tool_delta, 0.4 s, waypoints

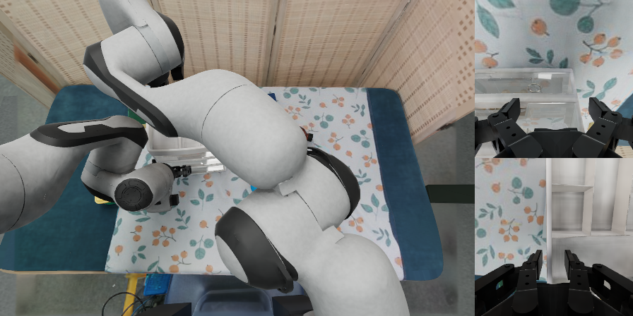R -212 614 455, 2 100 -1, 10 -1 -100, 29. L -225 773 301, -4 86 50, -100 0 -9, 85. Camera 860, -1 91 40, 100 1 0

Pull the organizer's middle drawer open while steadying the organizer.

R498496499502499500500 L501501507500501499465
